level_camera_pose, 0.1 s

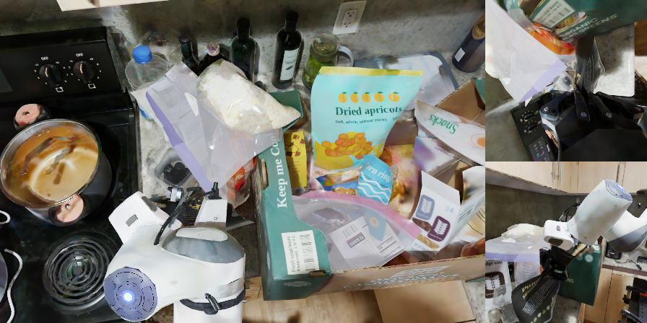R -115 772 272, 5 79 61, -7 61 -79, 7. Camera 1011, 1 90 44, 100 -1 0
R471693318505579561493561421007

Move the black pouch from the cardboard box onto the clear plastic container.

R471696322503579561493561421007
